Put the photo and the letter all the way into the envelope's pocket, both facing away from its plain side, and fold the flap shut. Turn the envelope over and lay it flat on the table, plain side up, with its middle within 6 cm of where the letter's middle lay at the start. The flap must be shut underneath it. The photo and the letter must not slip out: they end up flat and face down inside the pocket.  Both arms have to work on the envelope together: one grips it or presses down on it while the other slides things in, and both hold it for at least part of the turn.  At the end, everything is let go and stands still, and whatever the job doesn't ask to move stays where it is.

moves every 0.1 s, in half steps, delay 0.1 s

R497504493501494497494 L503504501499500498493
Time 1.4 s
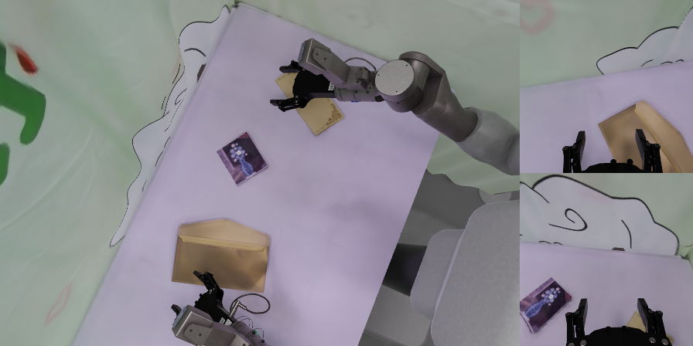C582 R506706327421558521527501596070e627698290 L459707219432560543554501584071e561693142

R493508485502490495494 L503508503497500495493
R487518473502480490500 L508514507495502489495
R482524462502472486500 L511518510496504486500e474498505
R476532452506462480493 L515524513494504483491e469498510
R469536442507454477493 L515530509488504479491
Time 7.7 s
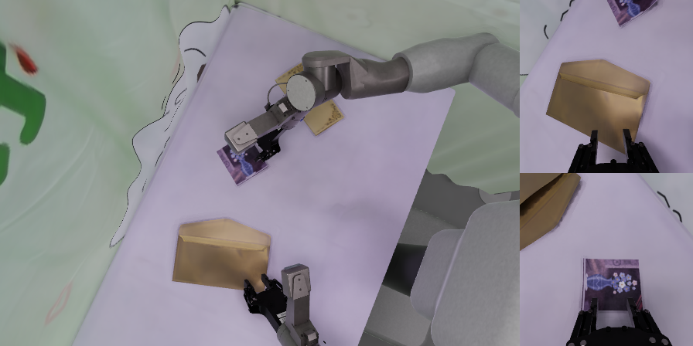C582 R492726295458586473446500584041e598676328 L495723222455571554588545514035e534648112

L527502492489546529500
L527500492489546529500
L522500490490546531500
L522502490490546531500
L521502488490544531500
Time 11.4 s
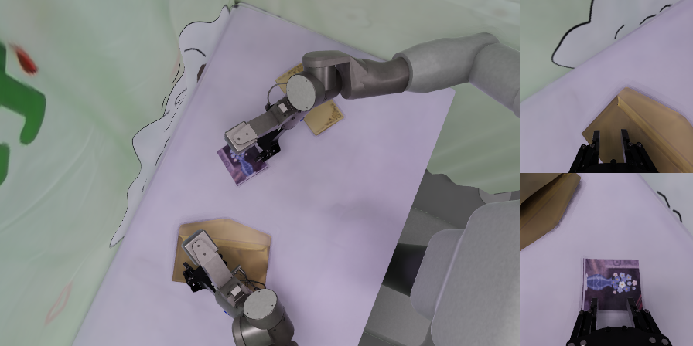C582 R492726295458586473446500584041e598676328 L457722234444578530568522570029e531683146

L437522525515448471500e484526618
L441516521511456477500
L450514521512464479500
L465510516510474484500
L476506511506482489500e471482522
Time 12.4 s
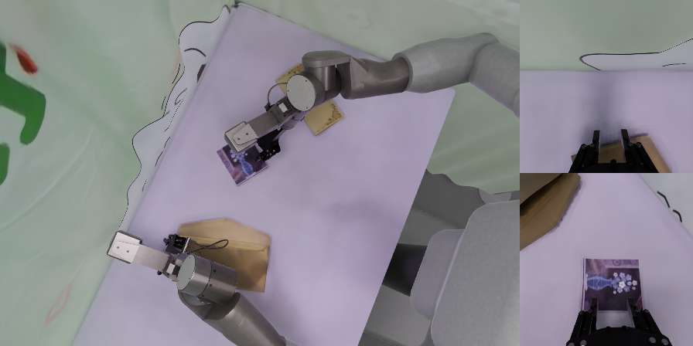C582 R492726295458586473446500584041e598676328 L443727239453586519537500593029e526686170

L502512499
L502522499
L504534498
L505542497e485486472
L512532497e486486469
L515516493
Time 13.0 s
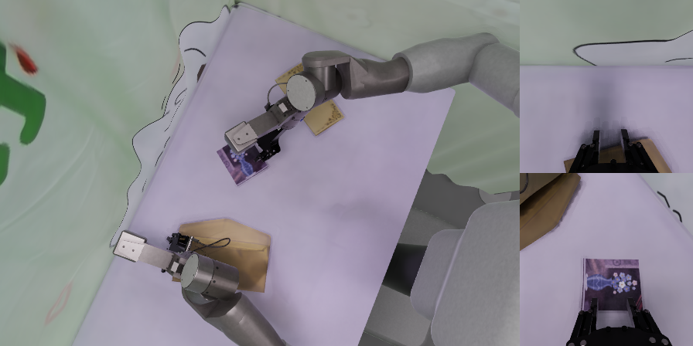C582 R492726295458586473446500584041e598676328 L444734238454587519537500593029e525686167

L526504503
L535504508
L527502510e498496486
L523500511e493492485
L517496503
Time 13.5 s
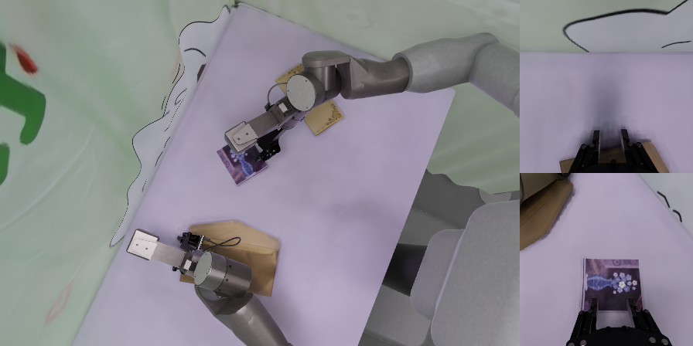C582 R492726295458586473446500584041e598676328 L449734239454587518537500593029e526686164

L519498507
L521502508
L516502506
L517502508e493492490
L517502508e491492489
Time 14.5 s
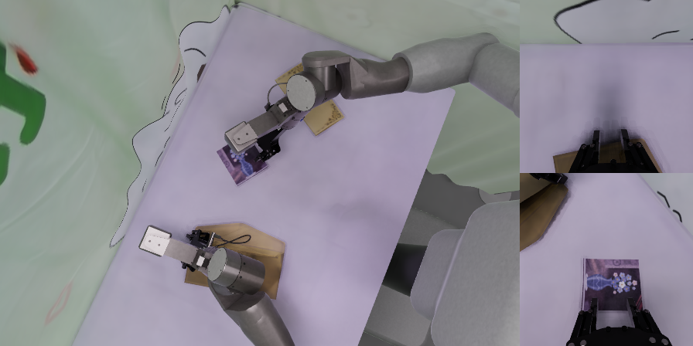C582 R492726295458586473446500584041e598676328 L454734241453586518537501593029e525685162

L503502503
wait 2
L501490502
L498480501
L500462500500506504500
L503450497498514510500
L518456487493530519500e484470437
L534468478489540525500e486460412
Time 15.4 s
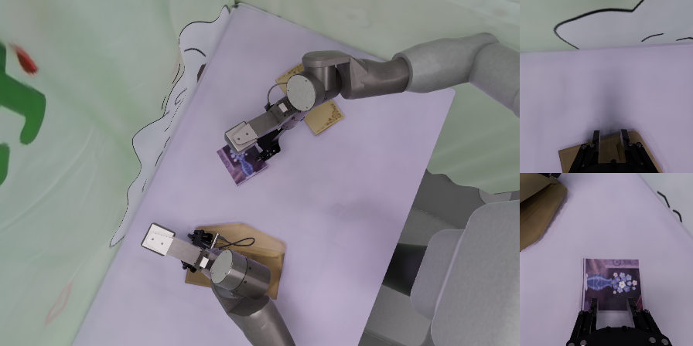C582 R492726295458586473446500584041e598676328 L457726241451584522547504588029e524682156

L546476470485548529500
L553480471483552530500
L557486471483554530500
L557486471485554529500
L556490470485552529500
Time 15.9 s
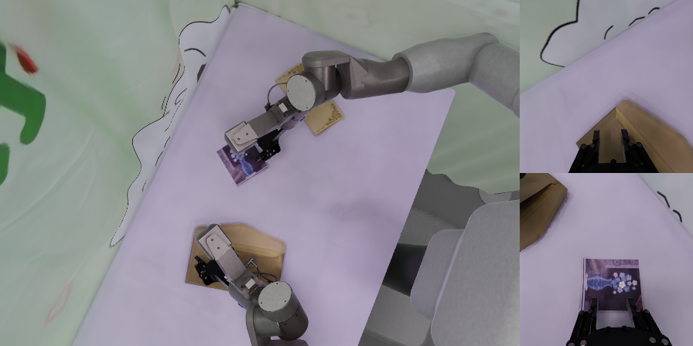C582 R492726295458586473446500584041e598676328 L469721235442573537576531557029e524669134

L552492469483552530500
L551498472483552530500
L547502472483550530500
L548506471484550527507
L547506472484550527507
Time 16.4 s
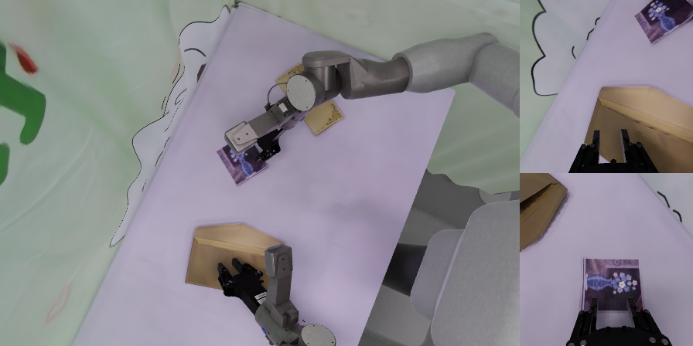C582 R492726295458586473446500584041e598676328 L481719230445563556580558514030e527652118

L544504471483550530505
L544506471483550530500
L543506469484550527500
L543506469484550527500
L538506467483548530500
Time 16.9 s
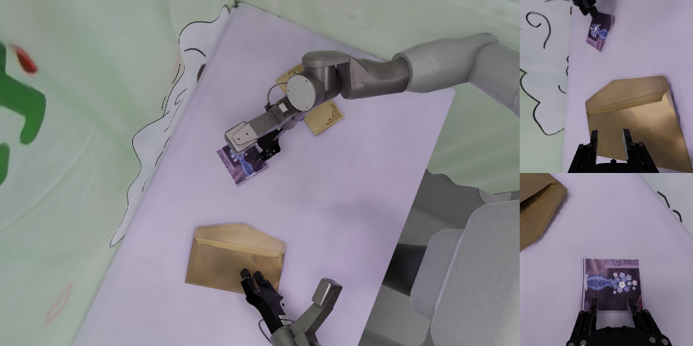C582 R492726295458586473446500584041e598676328 L494719225460557571557576471035e533639110

L539508469483548530500
L535506471485546529500
L533506472487544528500
L521504479490532520500
L510502484492520512500
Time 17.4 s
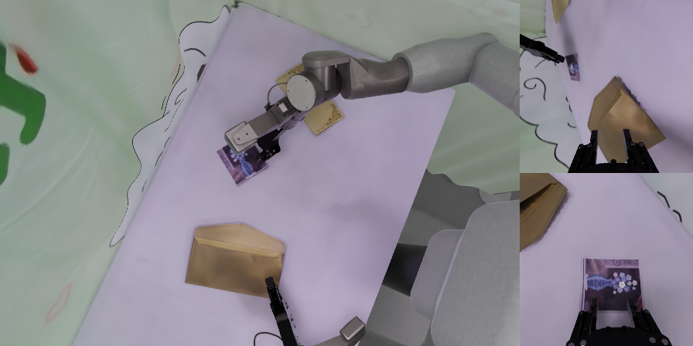C582 R492726295458586473446500584041e598676328 L504720220476558578521581446035e538632107

L502500490496510506500
L495500494
L492500497
L493498499
L493498499
L493498499
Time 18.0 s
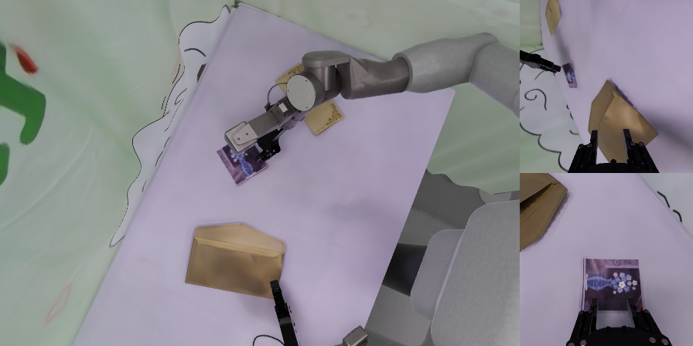C582 R492726295458586473446500584041e598676328 L505721219478559578517581444035e538631106

L495498498
hold
hold
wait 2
R500510500 L500510500
R500518500 L500520500
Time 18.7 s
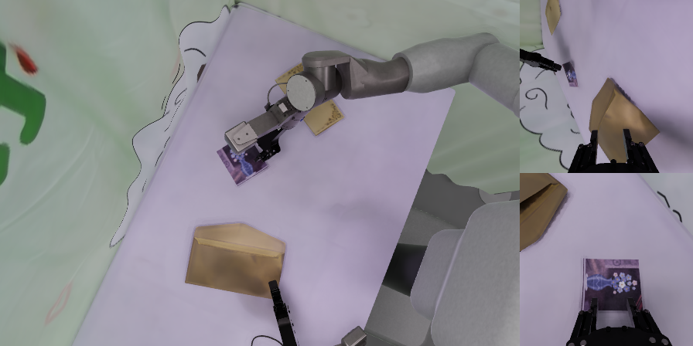C582 R491726295457586473446500584041e598676328 L504721218478559578516581443035e538631107

R502528499 L503528501
R503528497 L504528500
R505526496 L504524500500500500500
R503522497 L504520500
R503516497 L507514501
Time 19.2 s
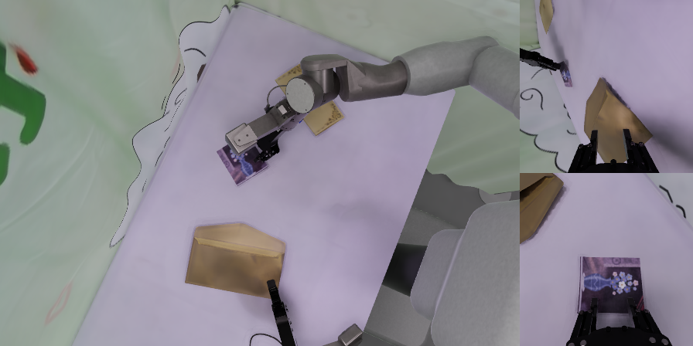C582 R491731295457586473446500584041e599678327 L504726218477559578515581443035e536634108

R503514497 L504514500
R503516497 L504516500
R503516497 L504514500
R503514497 L505512502
R501512497 L505510502
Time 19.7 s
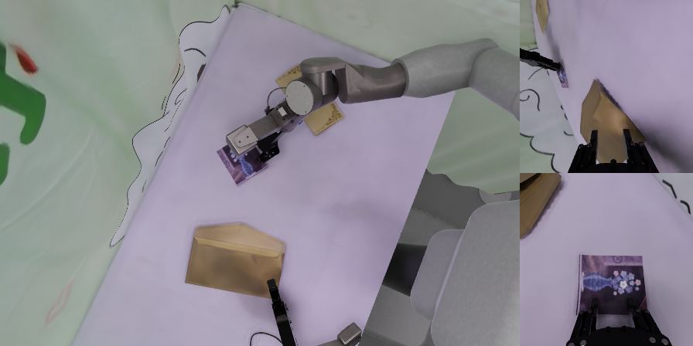C582 R492734295457586473446500584041e599678327 L504728218477558578515581444035e536636108

R503510497e497496503 L504510500
R503506497e497494503 L505508497
R504506500 L505508497
R504506500 L505508497
R504506500 L505508497
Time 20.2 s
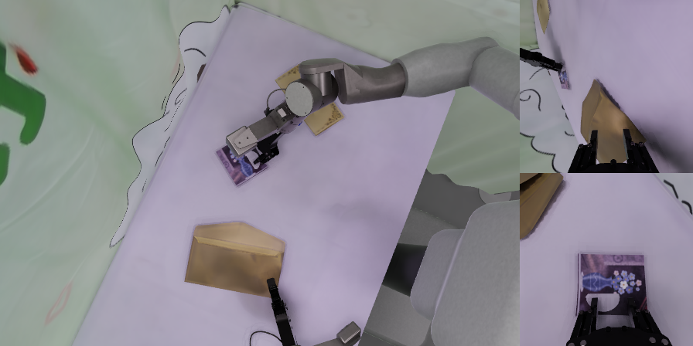C582 R491734295457586473446500584041e598677328 L503728219477558578515582444035e535636108

R503504501 L505508497
R503504501 L505508497
R503504501 L505508497
R503504501 L505508497
R503504501 L505508497
R503504501 L505508497
R503504501 L505508497
R503504501 L505508497
R503504501 L505508497
R503504501 L505508497
R502502499501496497500 L505508497
R502502495501492497500 L505508497
R500502487502482499500 L505508497
R502502479500474500500 L505508497
R500502476500466500500 L505508497
R500502476502462499500 L505508497
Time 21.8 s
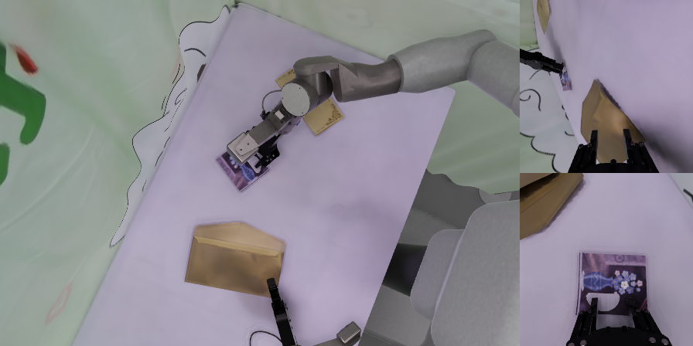C582 R492734291463586465431500573041e594674329 L503728219477558578515582444035e535636108

R499502474502462499500 L505508497
R497502470501462497500 L505508497
R497502469501462497500 L505508497
R496502467500462500500 L505508497
R496502467500462500500 L505508497
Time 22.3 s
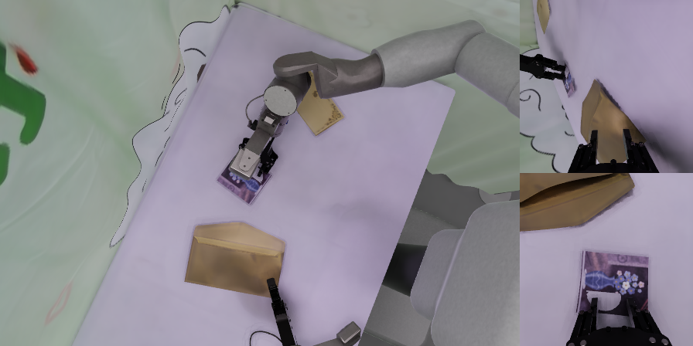C582 R491734284477586455411500545041e585668329 L503728219477558578515582444035e535636108

R496502467502462499500 L505508497
R495502465502462499500 L505508497
R496502462500460500500e444468479 L505508497
R495502460500466500500e446468479 L505508497
R494502463504470500500 L505508497
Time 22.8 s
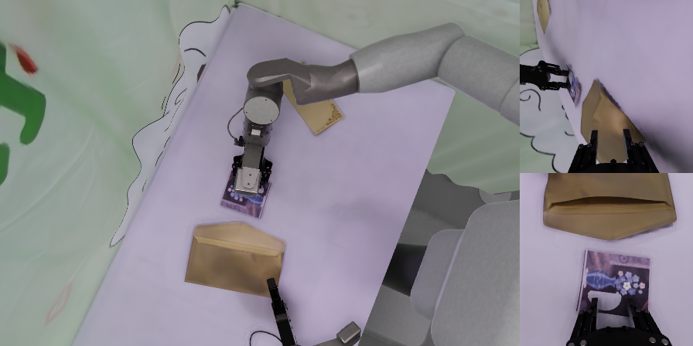C582 R490734275493586450401500514041e574664324 L503728219477558578515582444035e535636108

R493502452502480499500 L505508497
R493502451502488499500 L505508497
R496502462500494500500e478484486 L505508497
R497502469e481482493 L505508497
R496502478 L505508497
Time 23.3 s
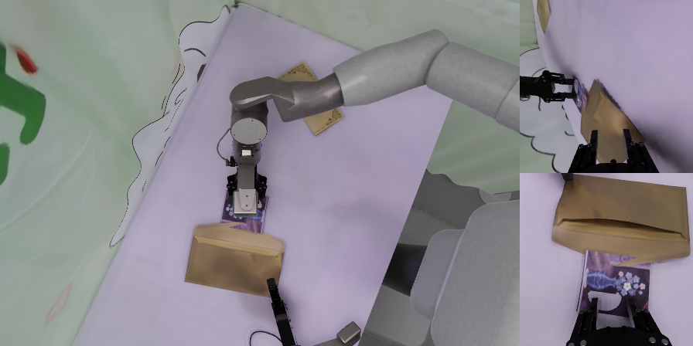C582 R489734266498586449400500505040e567661320 L503728219477558578515582444035e535636108

R497502475 L505508497
R498502477 L505508497
R499502478 L505508497
R500502485e488484499 L505508497
R500502485e488482499 L505508497
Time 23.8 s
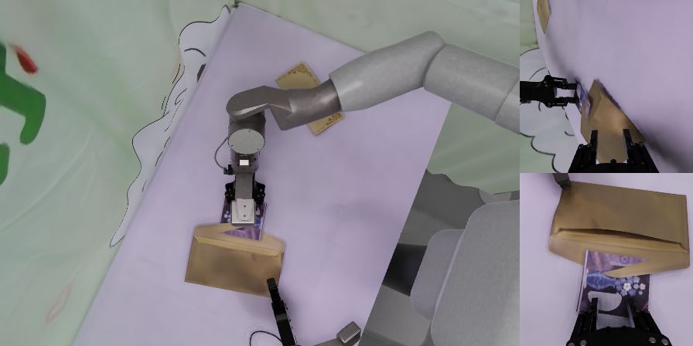C582 R488734261498586449400500505040e565659318 L503728219477558578515582444035e535636108

R499502489 L505508497
R498502486 L505508497
R499502487 L505508497
R500502491 L505508497
R501502493 L505508497
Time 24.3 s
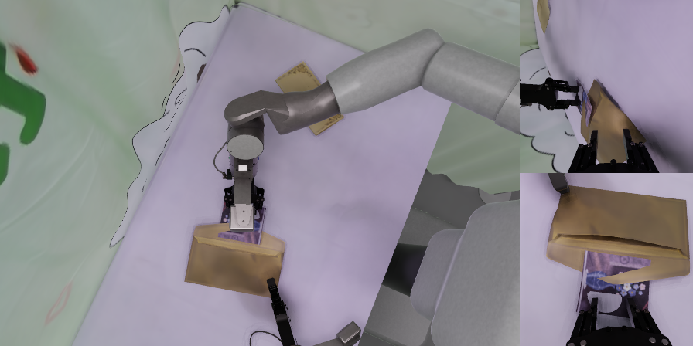C582 R488735259498586450400500505040e563657318 L503728219477558578515582444035e535636108

R502502495 L505508497
R502502495 L505508497
R502502495 L505508497
R502502495 L505508497
R502500495 L505508497
R502502495 L505508497
R502502495 L505508497
R502502495 L505508497
R502500495 L505508497
R502500495 L505508497
R502502495 L505508497
R502502495 L505508497
R502500495 L505508497
R502500495 L505508497
R502502495 L505508497
R501500493 L505508497
R502500495 L505508497
R502502495 L505508497
R502500495 L505508497
R502500495 L505508497
R502502495 L505508497
R502502495 L505508497
R500500496 L505508497
R502500495 L505508497
R502502495 L505508497
R501500497 L505508497
R501500497 L505508497
R503502497 L505508497
R503502497 L505508497
L505508497
L505508497
L505508497
L505508497
L505508497
L505508497
L505508497
L505508497
L505508497
L505508497
L505508497
L505508497
L505508497
L505508497
L505508497
L505508497
L505508497
L505508497
L505508497
R499492498 L505508497
R500482500498500501500 L505508497
R499482507475506503500 L505508497
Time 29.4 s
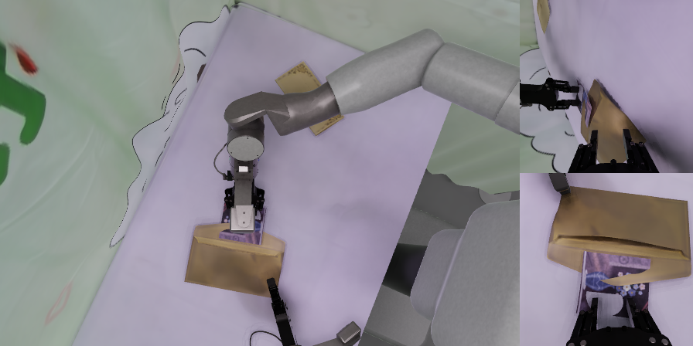C582 R489734259499587450400501504040e565659319 L503728219477558578515582444035e535636108

R494484516452512507500 L505508497
R495498533443518506500 L505508497
R497500532443520504500e536540506 L505508497
R497508523453516504500e515530489 L505508497
R497514517467510504500 L505508497
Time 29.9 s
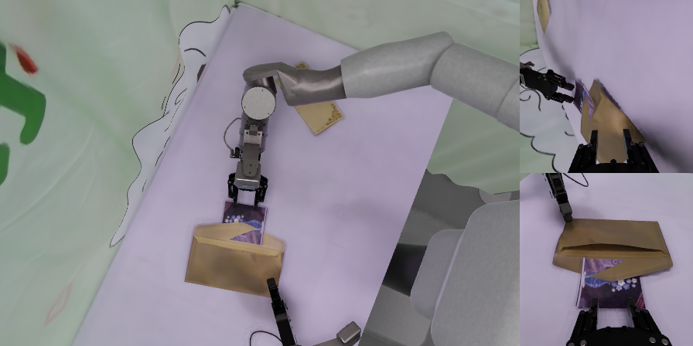C582 R488733264487556418401500516040e571665320 L503728219477558578515582444035e535636108

R495508489481504502500 L505508497
R490502469492502502500 L505508497
R488498446 L505508497
R489498433 L505508497
R494498426 L505508497
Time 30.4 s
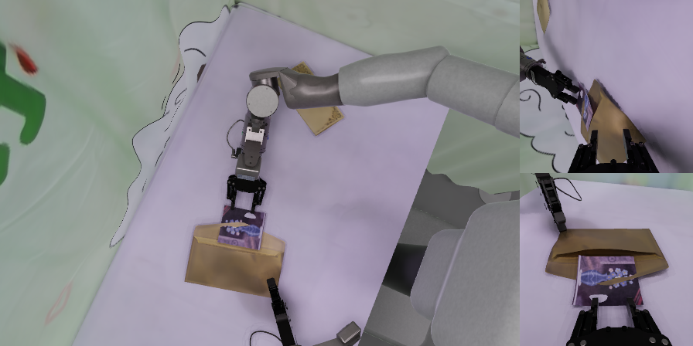C582 R486734257484549414402500519040e570669316 L503728219477558578515582444035e535636108

R497498427 L505508497
R501500431 L505508497
R504502437 L505508497
R506504447 L505508497
R503504463 L505508497
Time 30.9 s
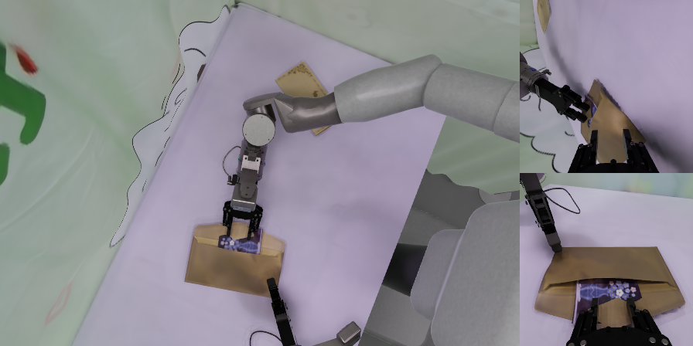C582 R485733243484548414402500518040e569670313 L503728219477558578515582444035e535636108

R502504479 L505508497
R504504489 L505508497
R503504497 L505508497
R503504497 L505508497
R503504497 L505508497
R503504497 L505508497
R503504497 L505508497
R503504497 L505508497
R503504497 L505508497
R503504497 L505508497
R503504497 L505508497
R503504497 L505508497
R504504498 L505508497
R504498498 L505508497
R505492497497498499500 L505508497
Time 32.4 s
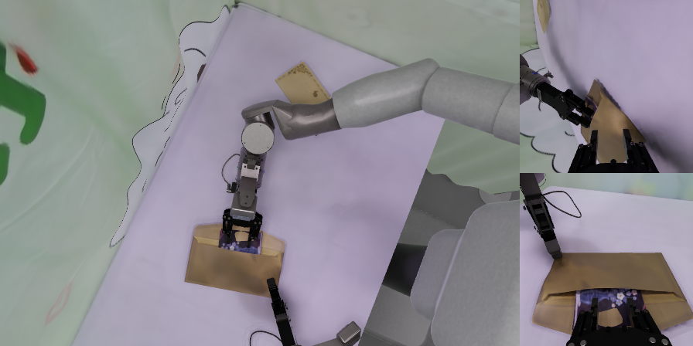C582 R484733241484548414402500518040e568670312 L503728219477558578515582444035e535636108

R506486508494498501500 L505508497
R506482522492500502500 L505508497
R502484537488502503500 L505508497
R501486541486500504500 L505508497
R499496536490502502500 L505508497
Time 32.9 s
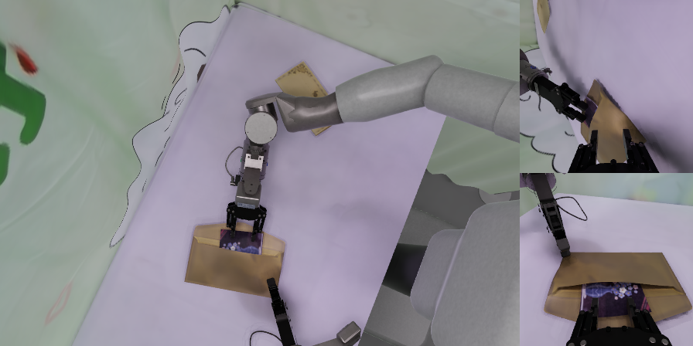C582 R488732246486542410401501516040e570671313 L503728219477558578515582444035e535636108

R495498527493502503500 L505508497
R496494511 L505508497
R494492501 L505508497
R494490496 L505508497
R494490496 L505508497
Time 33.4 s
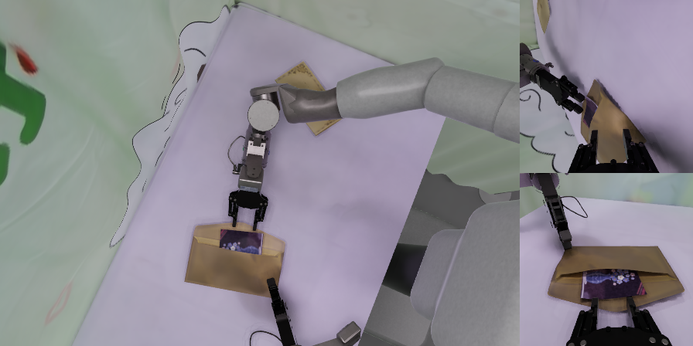C582 R488733250485540410401501517040e570671313 L503728219477558578515582444035e535636108

R494490496 L505508497
R497492497 L505508497
R497494497 L505508497
R497496499 L505508497
L505508497
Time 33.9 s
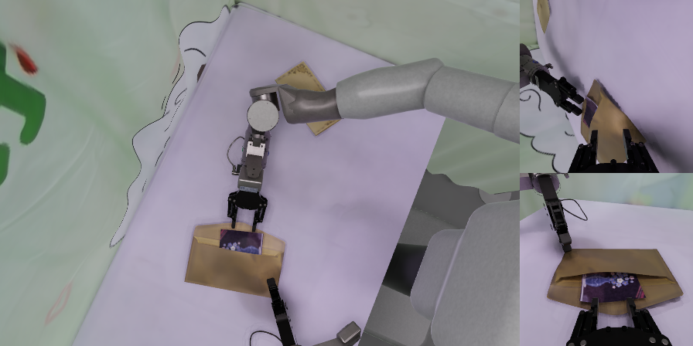C582 R487732250485539409401500517040e570671312 L503728219477558578515582444035e535636108

L505508497
L505508497
L505508497
L505508497
R500506500 L505508497
R500512500 L505508497
R500514500 L505508497
R501514497501502497500 L505508497
R501510488 L505508497
R503508479 L505508497
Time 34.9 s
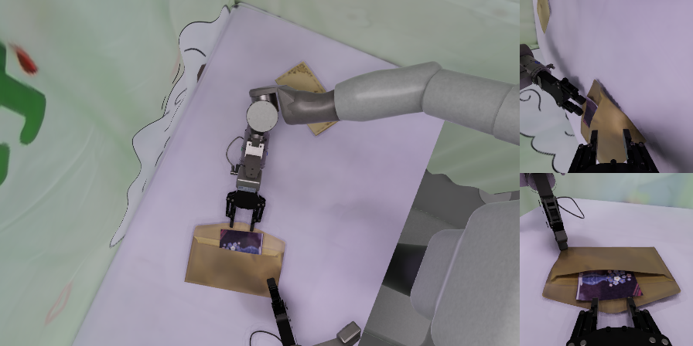C582 R486733249483539410402500518040e569672311 L504728219477558578515582444035e535636108

R503506474 L505508497
R502506471 L505508497
R504506480 L505506497
R503506483e492494497 L505506497
R504506485e492492497 L505508497
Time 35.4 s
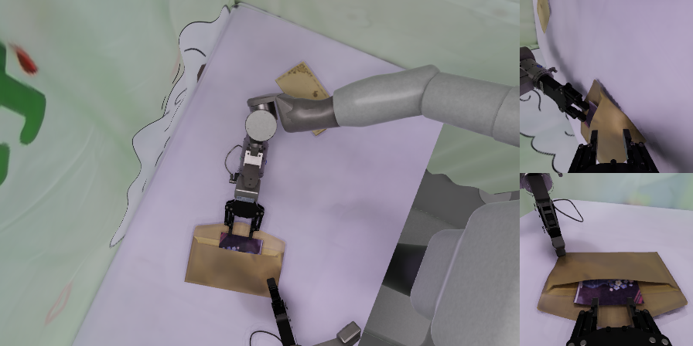C582 R485734244483539409402501519040e568672309 L504728219477558578515582444035e535636108

R504506485 L505508497
R502504486 L505508497
R502504486 L505508497
R501504484 L505506497
R502504486 L505508497
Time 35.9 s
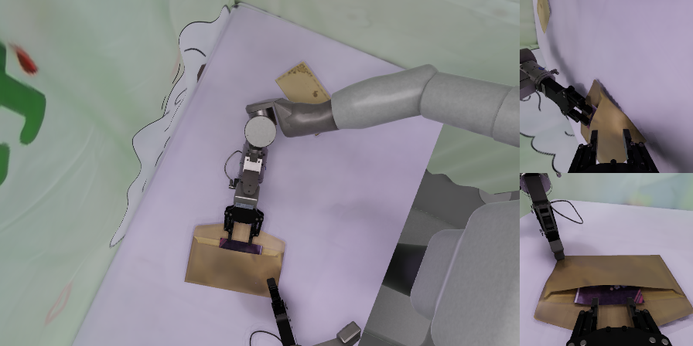C582 R485734241483539410402500518040e567671309 L504728219477558578515582444035e535636108

R504504489 L505508497
R505504496 L505508497
R504506498 L505508497
R504506498 L505508497
R504504498 L505506497
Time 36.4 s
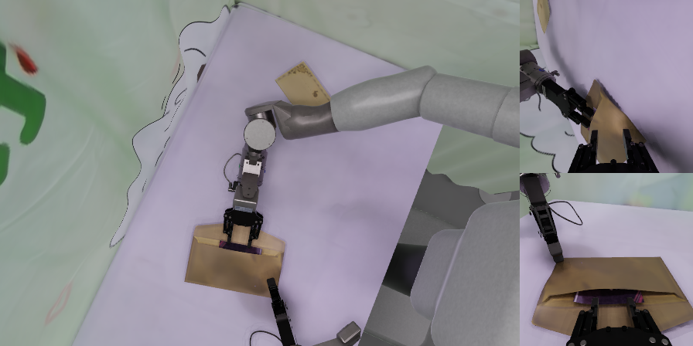C582 R485734240483539410402500518040e567671309 L504728219477558578515582444035e535636108

R504504500 L505506497
R504504500 L505508497
R503502501 L505508497
L505508497
L505508497
L505506497
L505508497
L505508497
R503494505 L505506497
R502486510 L505508497
R507464534503498501494 L505508497
R510444555504496505494 L505508497
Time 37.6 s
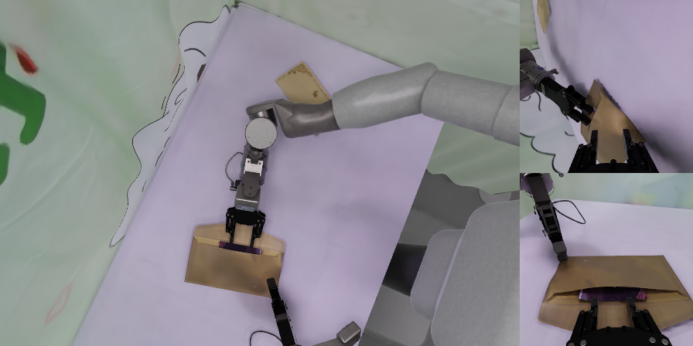C582 R487732242486541410401502516038e570669314 L504728219477558578515582444035e535636108

R523446588515492509500 L505506497
R541456607527486510500 L505506497
R555474620536480512500 L505508497
R561484624542476514500 L505508497
R566490624543476513500 L505508497
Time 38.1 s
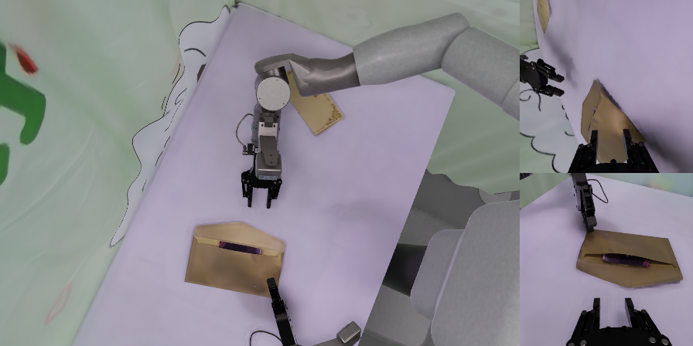C582 R500726269495562421400492501034e579659331 L504728219477558578515582444035e535636108

R565488622543476513500 L505506497
R564488620543474513500 L505506497
R564488620543474513500e553434548 L505508497
R564488620542476514500e558434544 L505508496
R565490622543476513500 L505506497
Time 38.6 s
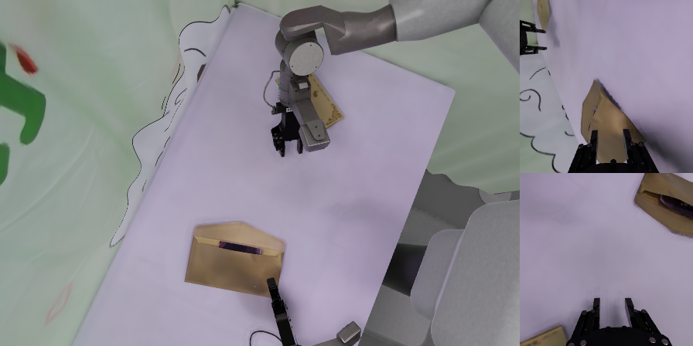C582 R518726300503587451404488473034e593646344 L504728219477558578515582444035e535636108

R564490620543474513500 L505508497
R564490616543474513500 L505508497
R554500607541476512500 L505508497
R543508597539476513500 L505506497
R524510566528482509500 L505506497
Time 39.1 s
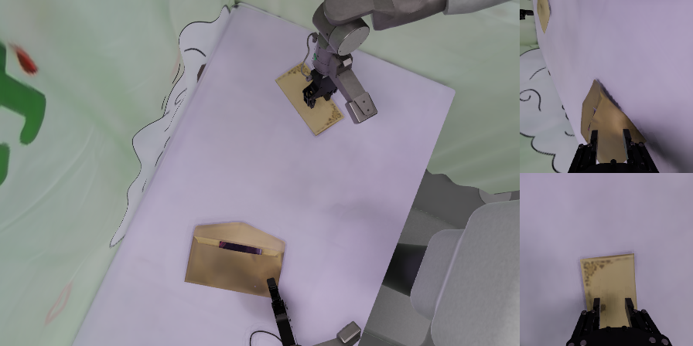C582 R534728330500599490414495449034e607637349 L504728219477558578515582444035e535636108

R512508541519488507500e515482504 L505508497
R499502516509494505500e503484501 L505508496
R497496503 L505508496
R492494497 L505508497
R494496496 L505508497
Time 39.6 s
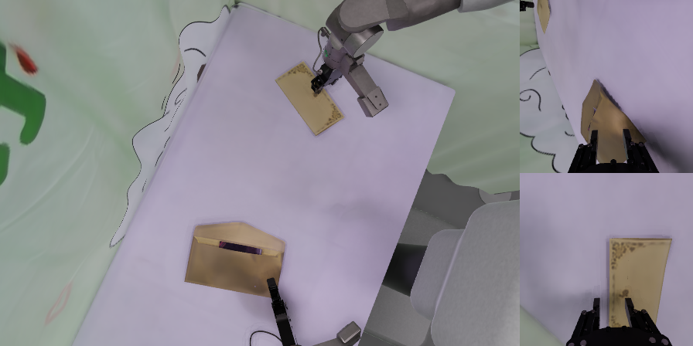C582 R536729335498600499417498444034e611635350 L504728219477558578515582444035e535636108

R494496496 L505508497
R494494496 L505506497
R495496498 L505506497
R495498498 L505508497
R497498499 L505508496
L505508496
L505508497
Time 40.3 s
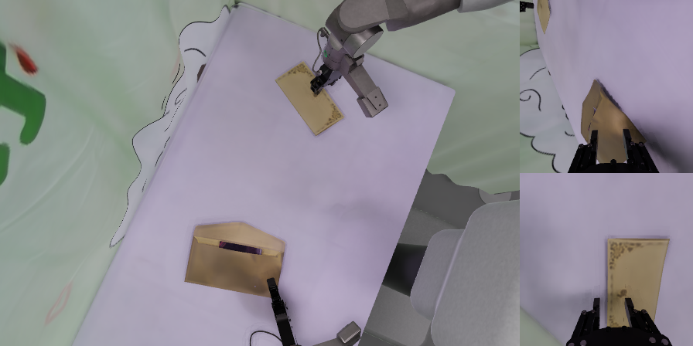C582 R535729335497600498417497444034e611635350 L504728219477558578515582444035e535636108

L505506497
L505508496
R499510503 L505508496
R499522503 L505508497
R503520501 L505508497
R506522499 L505508496
R504522500 L505508496
R506524499 L505506497
